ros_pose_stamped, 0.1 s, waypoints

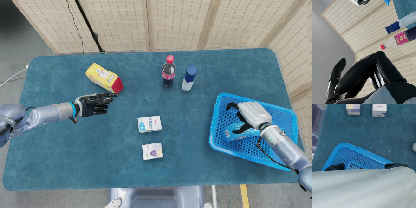R 419 -314 187, -8 54 -83, 99 15 0, 80, tips -17 80 132, -26 146 141, -30 78 91, -45 81 82, -56 79 62. L 495 146 241, 32 -92 23, 54 -1 -84, 81, tips 14 78 133, 28 146 141, 27 78 85, 41 83 72, 58 79 64. Camera 235 -29 875, 35 2 -94, 1 -100 -2
right_pose: {position: {x: 0.4192, y: -0.3142, z: 0.1866}, orientation: {x: -0.623, y: -0.728, z: -0.188, w: 0.217}}
right_gripper: {position: 0.0804}
right_thumb: {thumb_x: -0.0172, thumb_y: 0.0798, thumb_z: 0.1318}
right_index: {index_x: -0.0263, index_y: 0.1462, index_z: 0.1410}
right_middle: {middle_x: -0.0300, middle_y: 0.0777, middle_z: 0.0906}
right_ring: {ring_x: -0.0454, ring_y: 0.0808, ring_z: 0.0820}
right_little: {little_x: -0.0562, little_y: 0.0792, little_z: 0.0618}
left_pose: {position: {x: 0.4946, y: 0.1455, z: 0.2406}, orientation: {x: 0.060, y: 0.619, z: -0.710, w: 0.331}}
left_gripper: {position: 0.0811}
left_thumb: {thumb_x: 0.0135, thumb_y: 0.0783, thumb_z: 0.1327}
left_index: {index_x: 0.0277, index_y: 0.1461, index_z: 0.1409}
left_middle: {middle_x: 0.0274, middle_y: 0.0776, middle_z: 0.0852}
left_ring: {ring_x: 0.0415, ring_y: 0.0827, ring_z: 0.0721}
left_little: {little_x: 0.0575, little_y: 0.0788, little_z: 0.0639}

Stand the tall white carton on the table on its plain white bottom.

right_pose: {position: {x: 0.4258, y: -0.2790, z: 0.1865}, orientation: {x: -0.622, y: -0.735, z: -0.177, w: 0.204}}
right_gripper: {position: 0.0897}
right_thumb: {thumb_x: -0.0172, thumb_y: 0.0797, thumb_z: 0.1319}
right_index: {index_x: -0.0265, index_y: 0.1449, index_z: 0.1411}
left_pose: {position: {x: 0.4948, y: 0.1461, z: 0.2398}, orientation: {x: 0.057, y: 0.621, z: -0.709, w: 0.330}}
left_gripper: {position: 0.0888}
left_thumb: {thumb_x: 0.0132, thumb_y: 0.0794, thumb_z: 0.1318}
left_index: {index_x: 0.0277, index_y: 0.1459, index_z: 0.1410}
